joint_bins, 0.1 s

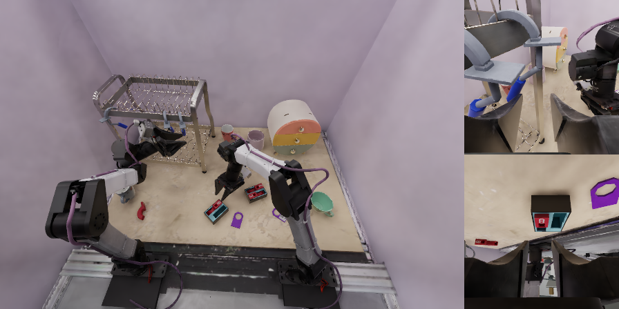R joints 39 126 105 -72 -19 81, 263 22 86, -24 23 -94, -68 -74 0, 33. L joints 5 93 47 69 62 -20, 404 184 282, 51 -84 18, -85 -52 -2, 40. Camera -91 -47 801, 63 4 -78, 4 -100 -1

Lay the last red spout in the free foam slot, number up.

128 128 128 128 128 128 95 134 126 123 133 132 124 115
